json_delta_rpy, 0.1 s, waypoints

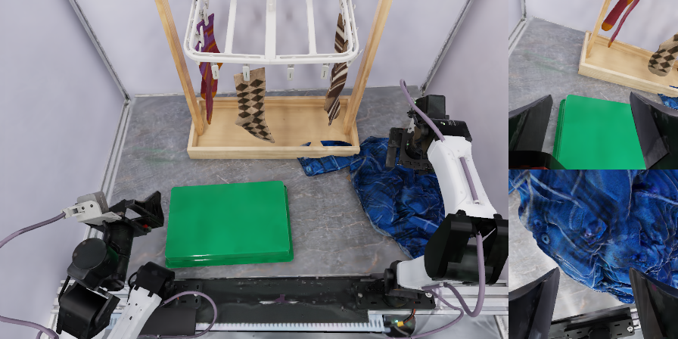R 299 -352 172, 39 -13 -91, -21 -98 5, 74. L 153 309 295, 100 4 -5, 6 -94 33, 84. Camera -172 9 960, 51 5 -86, 1 -100 -5

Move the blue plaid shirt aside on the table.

{"right": {"position": {"x": 2.4, "y": -16.6, "z": -16.4}, "rotation": {"roll": 3.6, "pitch": 8.7, "yaw": -1.1}, "grip": 0.85}}
